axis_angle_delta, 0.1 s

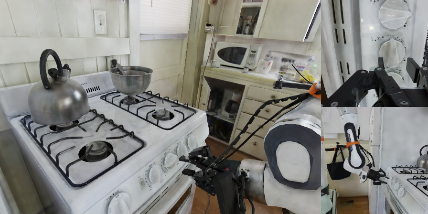R 461 -6 -40, 87 -29 -39, 36 -15 92, 39. Camera 400 379 330, 33 -84 -42, -92 -38 4

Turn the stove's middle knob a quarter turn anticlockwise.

position: -0.9 0.3 0.9; rotation: -0.28 -0.66 0.70 0.7; gripper: 4.0
